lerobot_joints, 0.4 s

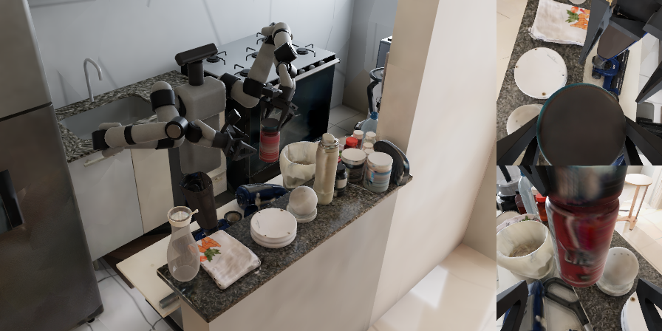R joints 44 103 96 -135 113 32 -29, 386 -83 407, 40 85 -34, 91 -42 1, 89. L joints 9 150 74 -111 119 37 -53, 418 -15 470, 11 -63 -77, -98 -17 1, 64. Camera 1431 -1022 1284, -62 55 -56, 67 75 0
{"right_j1.pos": 44.3, "right_j2.pos": 102.6, "right_j3.pos": 96.1, "right_j4.pos": -135.2, "right_j5.pos": 113.1, "right_j6.pos": 31.8, "right_j7.pos": -29.5, "right_grip.pos": 99, "left_j1.pos": 9.2, "left_j2.pos": 149.8, "left_j3.pos": 74.3, "left_j4.pos": -110.8, "left_j5.pos": 118.9, "left_j6.pos": 37.1, "left_j7.pos": -52.7, "left_grip.pos": 71}

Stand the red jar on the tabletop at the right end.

{"right_j1.pos": 44.1, "right_j2.pos": 105.3, "right_j3.pos": 95.6, "right_j4.pos": -134.7, "right_j5.pos": 114.2, "right_j6.pos": 30.4, "right_j7.pos": -27.5, "right_grip.pos": 100, "left_j1.pos": 9.2, "left_j2.pos": 149.7, "left_j3.pos": 74.3, "left_j4.pos": -110.6, "left_j5.pos": 118.9, "left_j6.pos": 37.2, "left_j7.pos": -52.5, "left_grip.pos": 25}
